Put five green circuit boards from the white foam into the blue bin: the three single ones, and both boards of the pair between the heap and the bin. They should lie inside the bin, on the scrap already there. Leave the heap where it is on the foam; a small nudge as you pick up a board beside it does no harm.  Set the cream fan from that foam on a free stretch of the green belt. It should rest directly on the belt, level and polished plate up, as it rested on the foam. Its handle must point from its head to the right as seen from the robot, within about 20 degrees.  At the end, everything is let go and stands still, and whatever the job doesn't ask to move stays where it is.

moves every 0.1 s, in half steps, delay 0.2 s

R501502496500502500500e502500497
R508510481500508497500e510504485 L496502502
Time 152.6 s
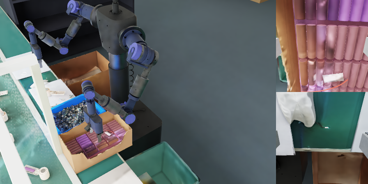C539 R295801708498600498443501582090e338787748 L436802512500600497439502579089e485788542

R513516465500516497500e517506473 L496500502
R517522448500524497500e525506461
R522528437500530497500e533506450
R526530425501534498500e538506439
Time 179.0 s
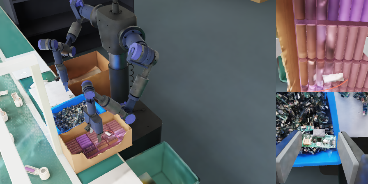C539 R380775592508599489454513588039e376748671 L436802512500600497439502579089e485788542

R515550469498512496500e514512505
R527592448496522492500e526524511
R538622443496530492500e538530515
R543628450496530492500e550530516
R539610462496524492500e556524515
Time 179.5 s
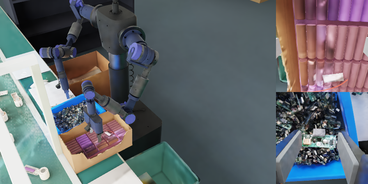C539 R383789584509599486467516593039e377751672 L436802512500600497439502579089e485788542

R527572480499516494500e556514511
R511528495500506497500e552504503
R503504500e552500503
Re550498499
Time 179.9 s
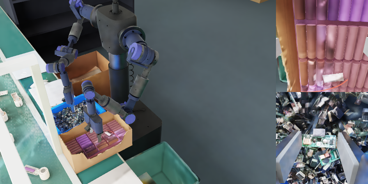C539 R390809578512598483483518597039e378755675 L436802512500600497439502579089e485788542

Re550496499
Re550496499
R500500500500500500514
R500500500500500500514
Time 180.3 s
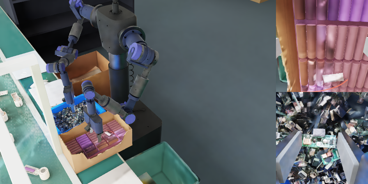C539 R391809577512598483483519597039e378756675 L436802512500600497439502579089e485788542

hold
hold
hold
hold
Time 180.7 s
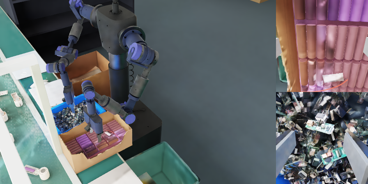C539 R391809577512598483483519597053e378756675 L436802512500600497439502579089e485788542

R499488502
R499476504
R494458518503510502500
R489446529505522503500
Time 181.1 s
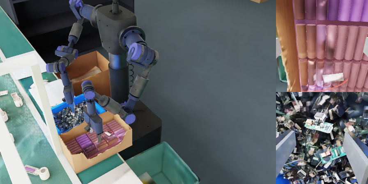C539 R391808578512598483483519597053e378756675 L436802512500600497439502579089e485788542

R481438548507524505500e477504505
R478432565508522503500e467510508
R473436572505522503500
R471442575505524503500
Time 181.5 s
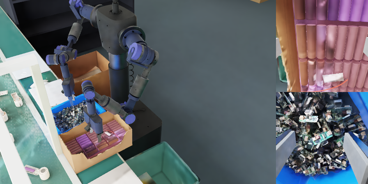C539 R388795586507599486497515599053e376756675 L436802512500600497439502579089e485788542

R474454568507524505500
R478460558507524505500
R490478532503512502500e482500502
R497496508e483498500
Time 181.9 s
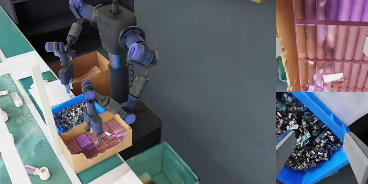C539 R383783601502599489515511598053e373758677 L436802512500600497439502579089e485788542

hold
hold
R494512508500504500500e499512509
R476548527500510500500e491542533
